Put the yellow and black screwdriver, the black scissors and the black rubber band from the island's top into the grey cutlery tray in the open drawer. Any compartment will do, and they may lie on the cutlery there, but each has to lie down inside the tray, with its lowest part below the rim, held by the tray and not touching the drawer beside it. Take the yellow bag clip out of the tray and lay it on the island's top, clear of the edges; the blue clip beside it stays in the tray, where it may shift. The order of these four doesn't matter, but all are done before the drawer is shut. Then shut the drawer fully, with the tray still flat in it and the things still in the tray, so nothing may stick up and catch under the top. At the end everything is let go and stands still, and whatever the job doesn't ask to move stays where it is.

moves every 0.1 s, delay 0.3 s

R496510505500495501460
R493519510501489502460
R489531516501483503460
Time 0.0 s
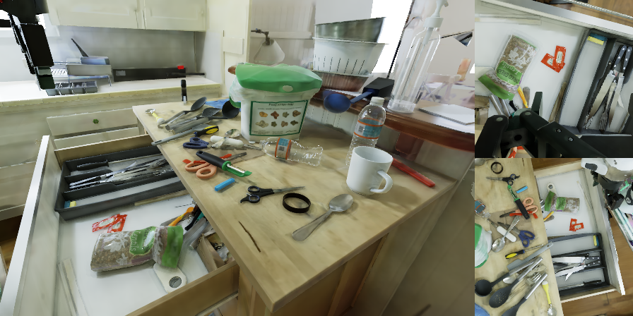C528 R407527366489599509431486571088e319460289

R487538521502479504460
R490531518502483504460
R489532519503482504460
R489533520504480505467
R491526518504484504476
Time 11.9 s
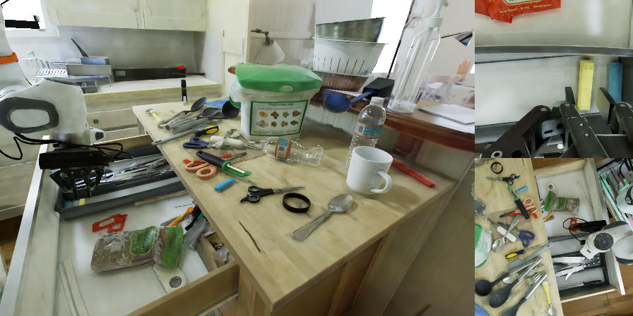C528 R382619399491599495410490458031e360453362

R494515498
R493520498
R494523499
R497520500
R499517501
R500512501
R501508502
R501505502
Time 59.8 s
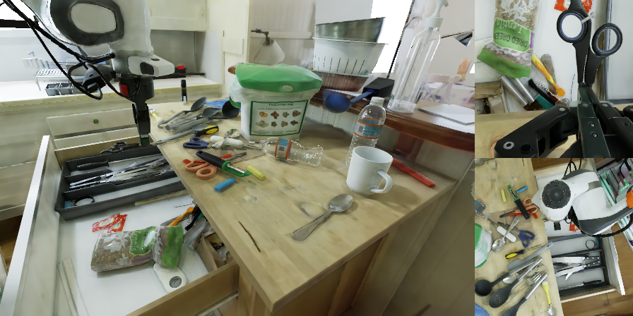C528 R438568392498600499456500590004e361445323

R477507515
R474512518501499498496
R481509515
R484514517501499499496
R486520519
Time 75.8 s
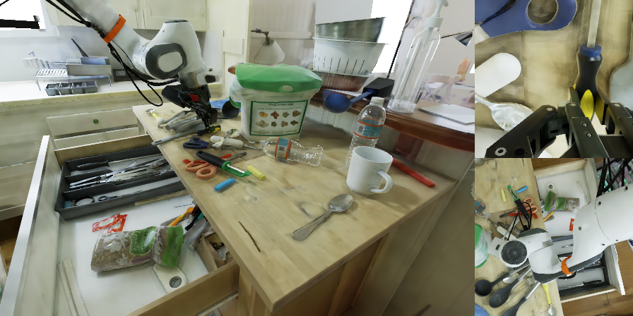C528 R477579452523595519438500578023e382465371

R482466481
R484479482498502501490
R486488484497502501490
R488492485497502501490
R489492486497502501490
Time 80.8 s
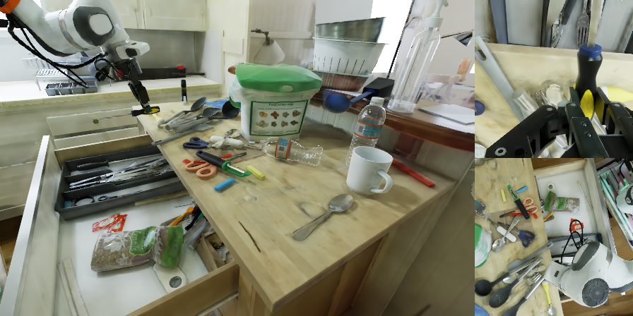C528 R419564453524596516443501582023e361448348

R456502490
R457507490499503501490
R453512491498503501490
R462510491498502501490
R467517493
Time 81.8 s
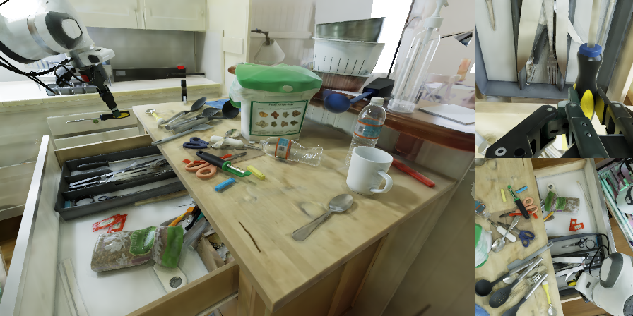C528 R393571454524596515447500584022e357447347

R484543506
R487536505
R488538506499502500490
R490540507
R490544509
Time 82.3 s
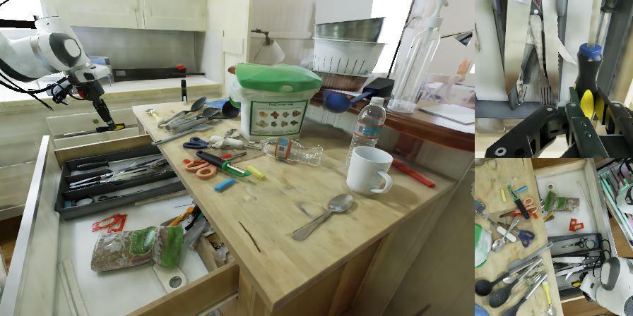C528 R386584456524596515448500586022e356450356

R492535507
R495537506
R497539505
R499538504
R500541503
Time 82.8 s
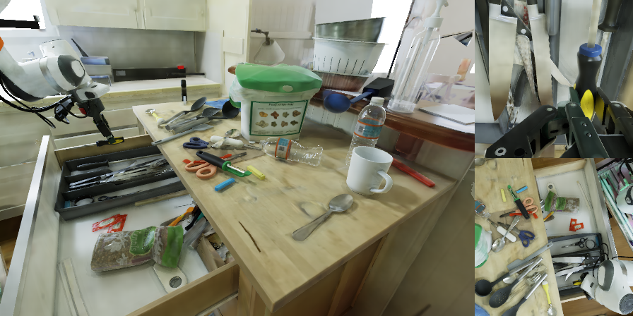C528 R381600458524596513450500586022e355457369

R501540503
R502536503
R502531502
R502520502
R502515502
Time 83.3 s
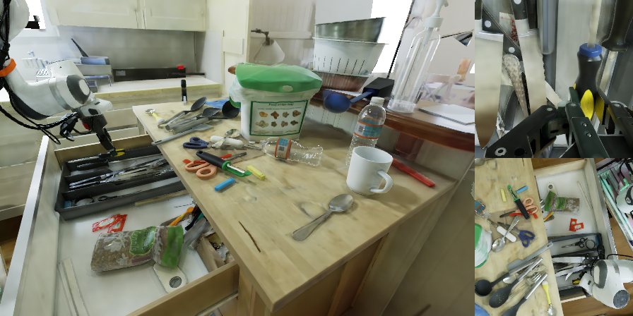C528 R380613458523596513450500586022e353463378

R502512502
R502511501
R502510500e501507506
R502510499e501507506
R502509499
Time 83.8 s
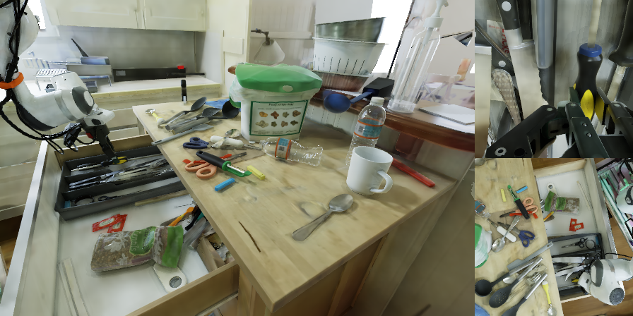C528 R381621459523596513450501586022e352469384

R503508500
R503507500
R503506500
R503504499501501500514
R503502499501501500513
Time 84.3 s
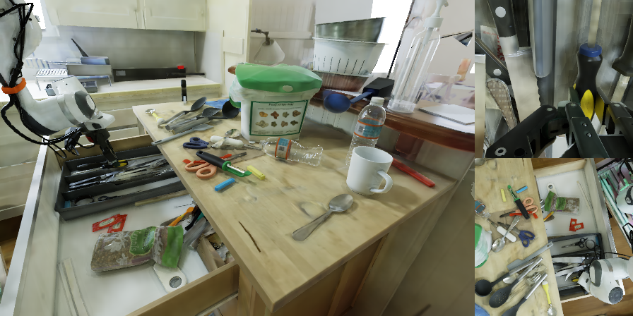C528 R380625459524596513450501586022e352472387

R503500499501501500513
R503499499500501500507
R502500498
R502500498
R502500498
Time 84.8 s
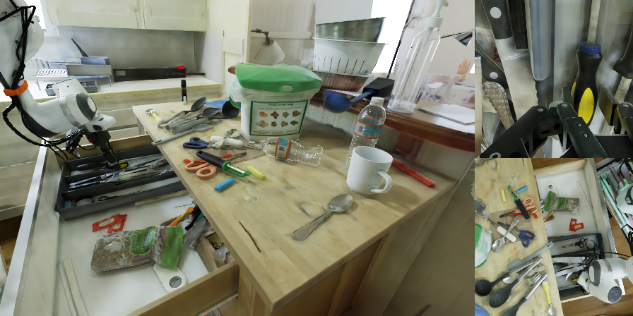C528 R380626459524596514450500587036e352473387

R502500498
R501500498
R501500498
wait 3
R498500499
R498500499
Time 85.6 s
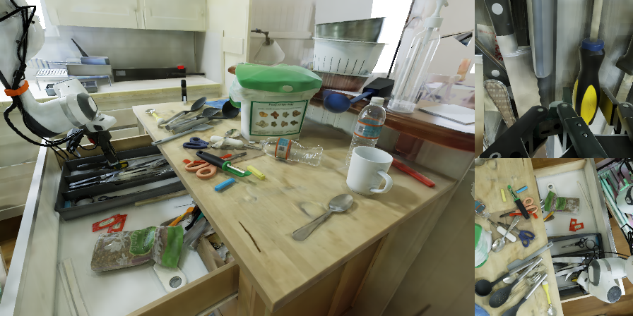C528 R381626459524596513451500587036e352472387

R498500499
R498500499
R499500499
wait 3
R500495499
R500491499
R500479499
R500467499
R498447497500499500464
R495431493500499501464
R489421484498498502467
R484418476497498504477
R478420468497498506486
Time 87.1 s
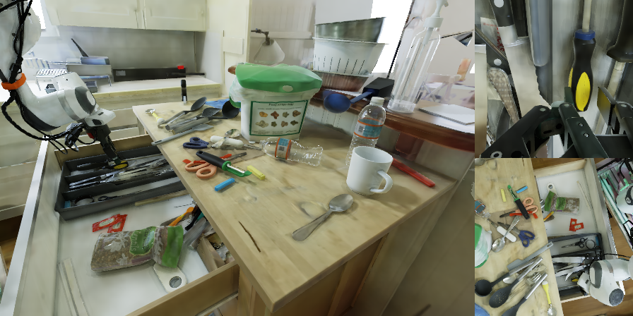C528 R381619460525596513452500588028e353468382

R474423463497498508500
R467432455496498508500
R463439449496497509500
R461456448497497508500
R461470449497498508500
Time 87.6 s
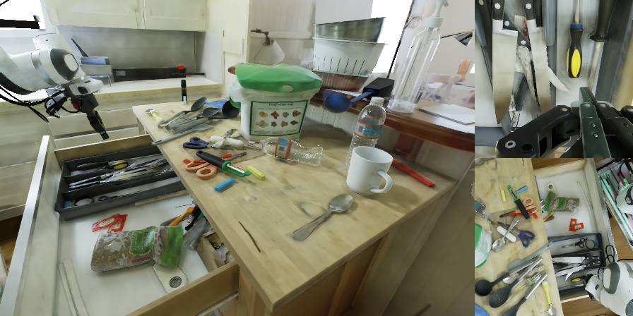C528 R376591455521597511451501587000e355453361

R462480451498498507500
R471488464498498506500
R470492466499498506500
R468495465499498507500
R463496461498498507500
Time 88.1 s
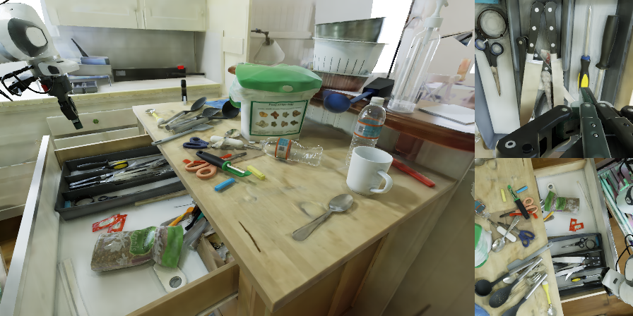C528 R364577438515599506450502587000e353445338

R469496469499498506500
R469494468499499506500
R467494466499499506500
R463495462499500507500
R469495470500500506500
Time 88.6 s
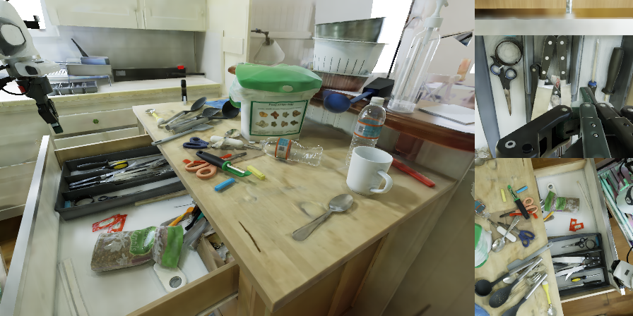C528 R356577427512599504449503586000e353444328

R468495469500500506500
R466495466500501507500
R462496462499501507500
R468496470500501506500
R469504471500501506500
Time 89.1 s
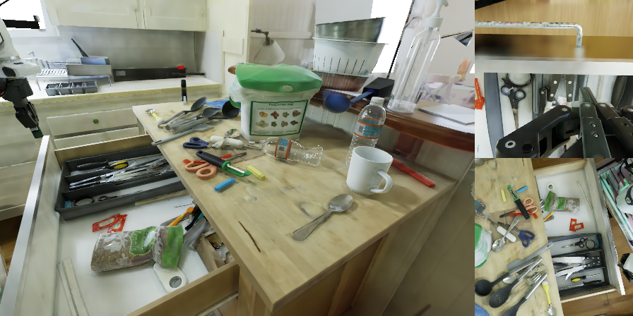C528 R347577415508600502447503585000e353444318

R469512471500501507500
R467520469499501507500
R471530477500501506500e496498510
R477538486501502505500e491496528
R482545493502502504500
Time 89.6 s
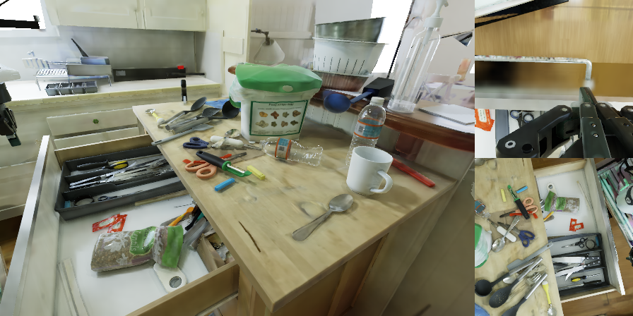C528 R338581404505600499446504584000e354445312

R488536498501502504500
R492539502500503503500
R493541505500503503500
R494547506501503503500
R495539506500502502500
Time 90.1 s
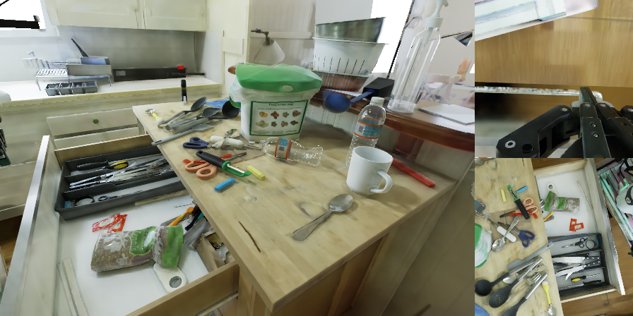C528 R334592398503600500445502584000e352444319

R499538507
R501534510
R502531513
R503528513
R503525513
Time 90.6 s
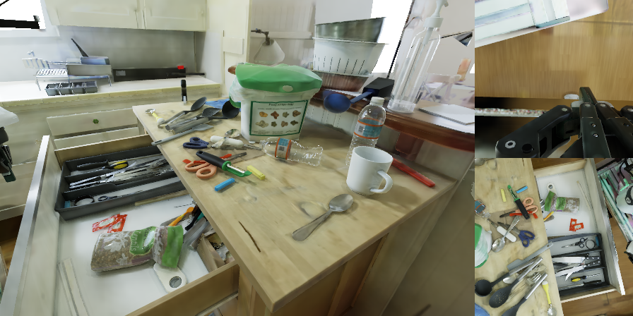C528 R333606397501600499446502584000e348445338

R506519514501502501500
R507513514502502501500
R508509515502502501500
R509507515
R509506515
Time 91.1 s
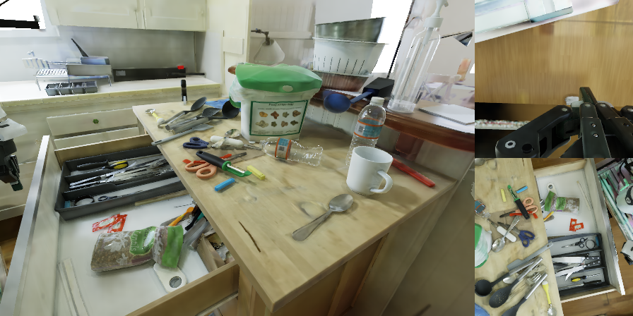C528 R334614398501600498446502584000e347449352

R510505514
R509504513
R507504511
R505503510
R504503509
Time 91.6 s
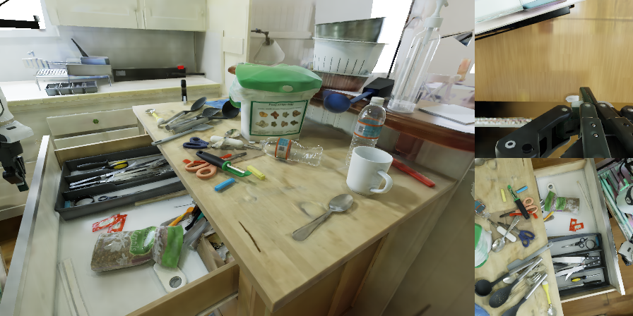C528 R336615400501600498448502585000e348450355

R504502509
R504502509
R504502507
R502502505
R501501503
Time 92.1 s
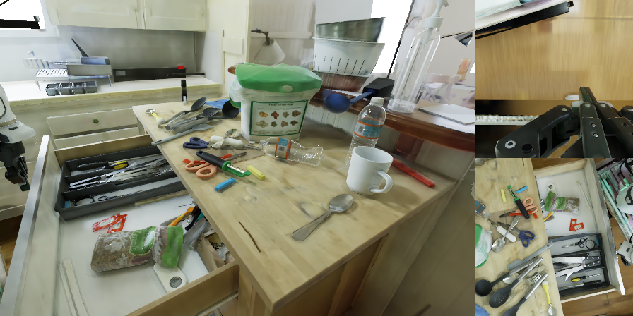C528 R337616402500600499448501585000e348450356

R501500503
R501500502
R501499502
R501499502
R500499502
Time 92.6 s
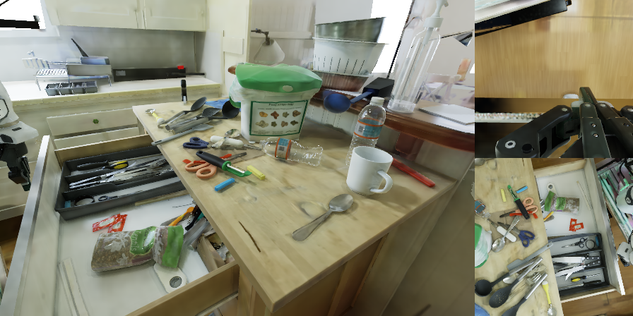C528 R338616403500600500447500585000e348451358

hold
hold
hold
hold
hold
hold
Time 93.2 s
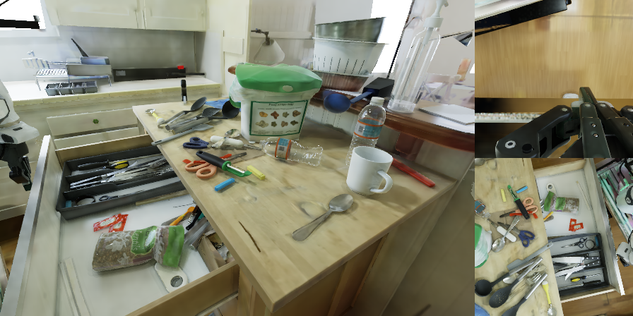C528 R338616403500600500447500585000e348451358

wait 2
R502500500
R505500502
R510500505
R515500508
R524500513
R531500518
R540500523502501498500
R546500527504501497500
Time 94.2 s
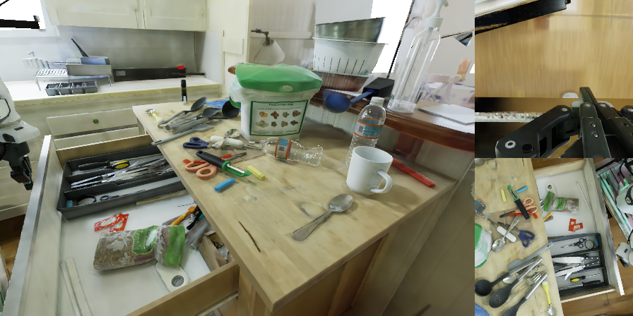C528 R339616404500600500447500585000e349451358

R537500521504501497500
R538501521506500496500
R537502521508500494500
R535504520508499494500
R537504522509500493500
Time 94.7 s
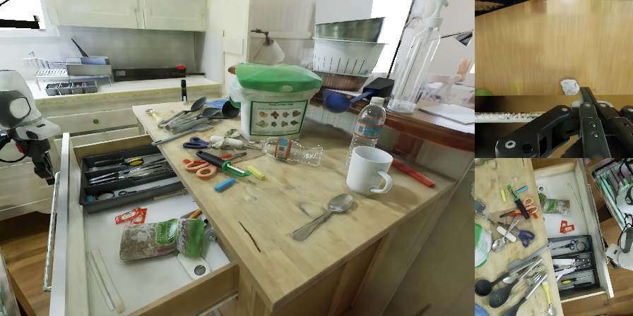C528 R352616412503600504448498585000e351452361

R539505523509501493500
R543505525509501493500
R533505519507500494500
R536505520507500494500
R539505521508499493500
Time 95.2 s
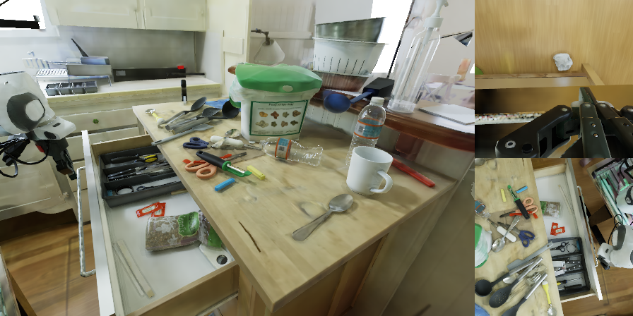C528 R365616420510598516447492585000e348455366

R543505524509499493500
R535504518507500494500
R538504520507500493500
R541504521508501493500
R545504524509501493500
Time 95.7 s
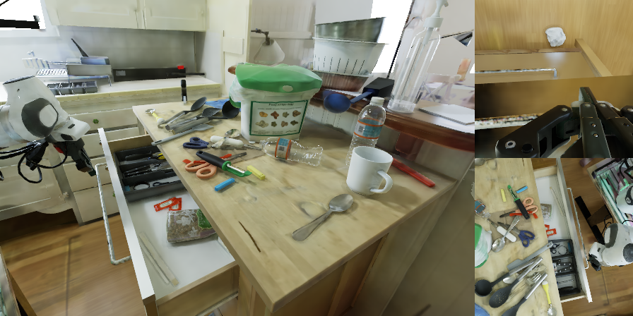C528 R377616427516595526446486583000e345460374

R538504519507501494500
R542504521507501494500
R545504522507501494500
R546504523508501494500
R549504525506501495500
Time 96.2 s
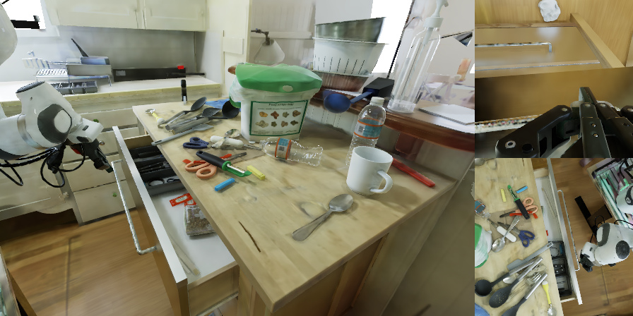C528 R389616435522591535445482581000e344467382

R552504526504502497500
R543504522502502499500
R543504522
R541504521
R534505518
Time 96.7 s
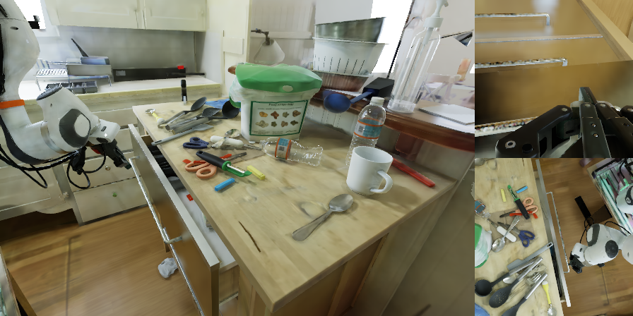C528 R403617443527587541444480580000e349474388

R531505516
R526505514e533502497
R518505510e527501497
R515505508
R512504507
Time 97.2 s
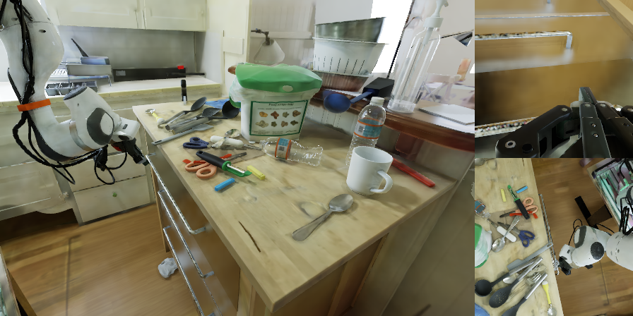C528 R417617451528586542444479580000e359476389

R510504506
R507504504
R508504505
R510503506
R512502507
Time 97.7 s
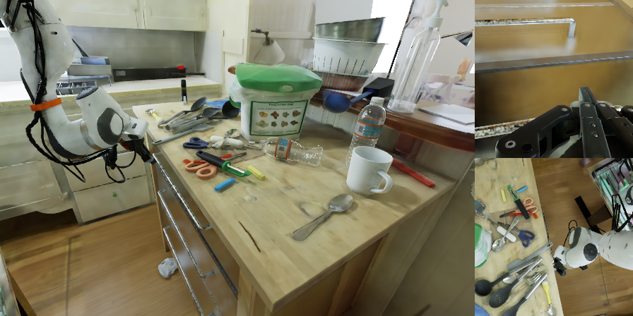C528 R421617453528586542444479580000e365476389

R514501509
R515500509
R514499509
R514498508
R514498508
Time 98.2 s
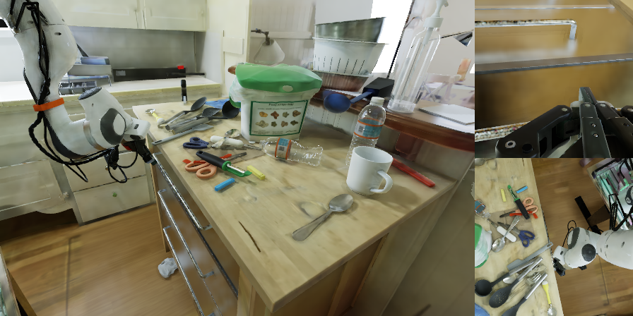C528 R421618453527587541443480580000e366477389

R514498508
R514497508
R514497508
R514497508
R514497508
R504498501500502500500
R495499494499502501500
R484494485497502502540
R474489476495502504540
R466486469493502505540
R468487471494502505540
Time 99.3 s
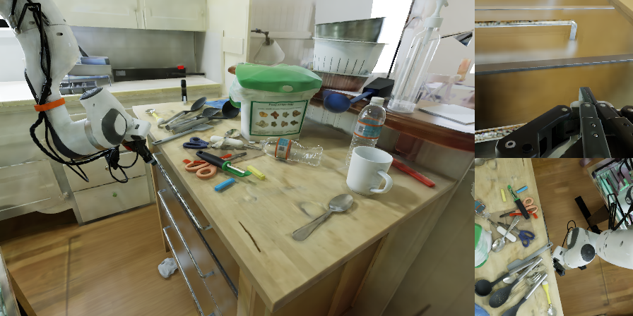C528 R421618453527587541443480580002e367476388

R462475465493501506540
R457464458491501506540
R464468463492501505540
R471475471494500505540
R479486478496500504531
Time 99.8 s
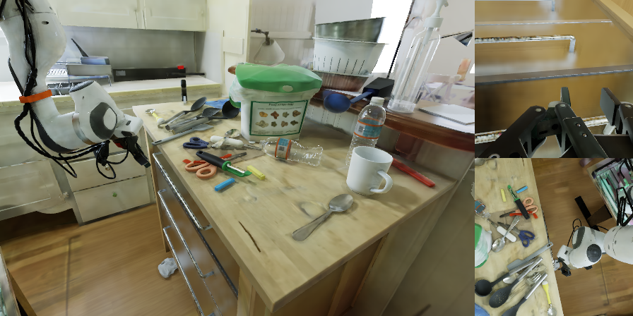C528 R414615448525590537445482581043e364470383

R485495482497500503523
R489500485497500502514
R490501487497500502505
R492499491
R493498495
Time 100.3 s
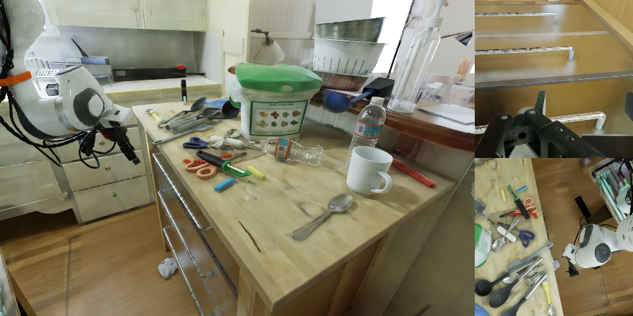C528 R408607442522592533446484583088e362460373

R496497499
R498498500
hold
hold
R502502500
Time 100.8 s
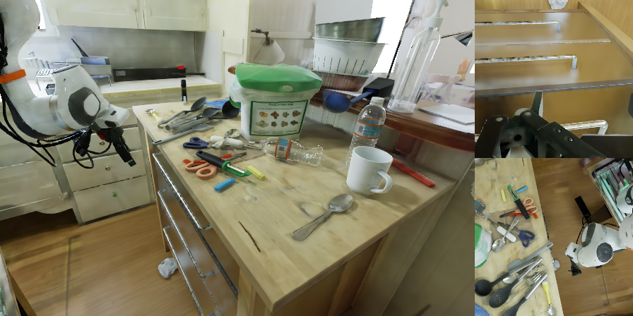C528 R406607439521593531446485583088e362459371

R502502500
R501502501
R500501501
R500501502
R500501501
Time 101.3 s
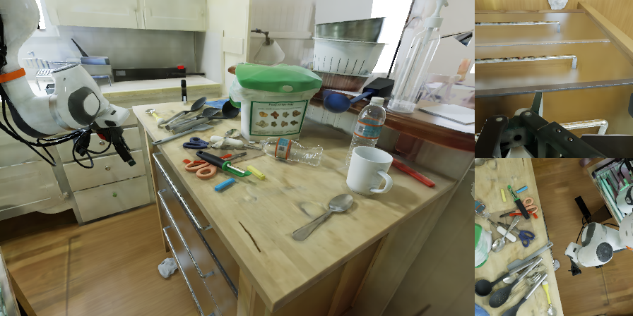C528 R406607439521593531446485583088e363459370

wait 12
R501500502
R501500502
R501500502
hold
hold
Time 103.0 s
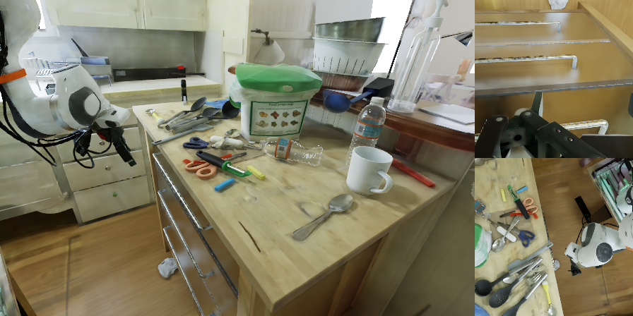C528 R406607439521593531446485583088e363459371

done
